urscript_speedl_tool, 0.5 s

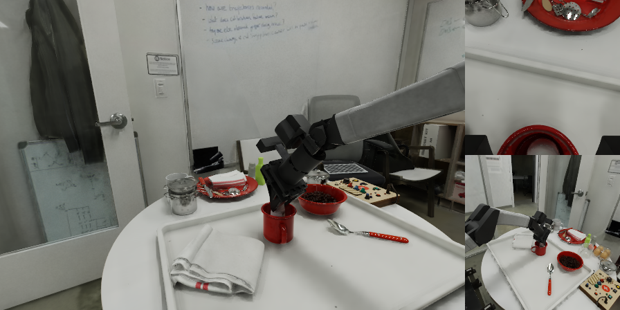R 114 286 540, -39 74 55, 82 0 58, 32. Camera 376, -1 25 97, 100 3 0

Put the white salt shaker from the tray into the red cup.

speedl(in_tool([-0.001, 0.000, 0.000, 0.00, 0.00, 0.00]), a=5)
rq_move(180)
